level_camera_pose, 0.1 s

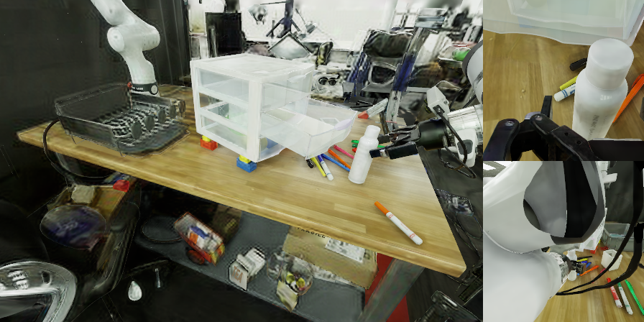R 378 322 583, -71 53 46, 55 1 84, 83. Camera 445, 1 54 84, 100 -1 0
R595581396429553546555501584083

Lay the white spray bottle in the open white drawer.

R592583399430553547556500583084
